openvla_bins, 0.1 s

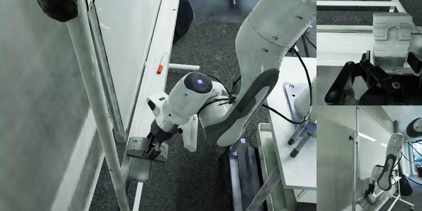R -35 140 912, -39 57 72, -12 74 -66, 74. Camera 846, 0 -65 -76

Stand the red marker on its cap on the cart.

133 118 122 123 133 132 216
